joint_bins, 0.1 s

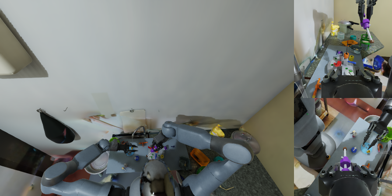R joints -83 -59 71 119 72 -9 -55, 296 -28 366, -8 32 -95, 84 54 11, 32. L joints 105 21 -48 -111 -72 -13 47, 350 115 251, 2 -89 -46, -100 -6 6, 33. Camera -41 38 1313, 70 -3 -72, -5 -100 -1

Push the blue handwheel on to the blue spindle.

128 128 128 128 128 128 128 45 130 129 128 129 130 126 126 84
